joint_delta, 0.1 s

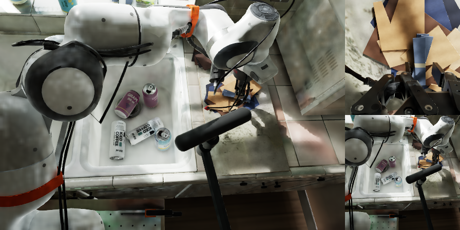R joints 4 45 -67 -94 38 120 34, 449 -531 54, -6 -19 -98, 97 -24 -1, 39. Camera 29 -212 740, 42 -11 -90, -1 -99 11

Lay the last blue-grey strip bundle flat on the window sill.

R492505515491512519477501
